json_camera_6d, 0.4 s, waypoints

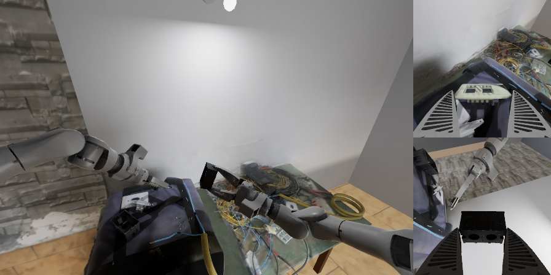R 30 175 709, -84 -37 39, 30 -92 -24, 95. L -230 199 745, 29 48 83, 90 15 -41, 117. Base. Camera 969, 1 -91 -41
{"right": {"position": [0.030, 0.175, 0.709], "rotation": [-0.454, 0.085, -0.887, 0.298, -0.923, -0.242], "gripper": 0.095}, "left": {"position": [-0.230, 0.199, 0.745], "rotation": [0.321, -0.866, 0.384, 0.901, 0.154, -0.406], "gripper": 0.117}, "base": [0.000, 0.000, 0.000]}

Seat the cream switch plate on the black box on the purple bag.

{"right": {"position": [0.030, 0.175, 0.709], "rotation": [-0.456, 0.085, -0.886, 0.299, -0.923, -0.243], "gripper": 0.091}, "left": {"position": [-0.259, 0.180, 0.722], "rotation": [0.301, -0.925, 0.231, 0.884, 0.180, -0.433], "gripper": 0.110}, "base": [0.000, 0.000, 0.001]}
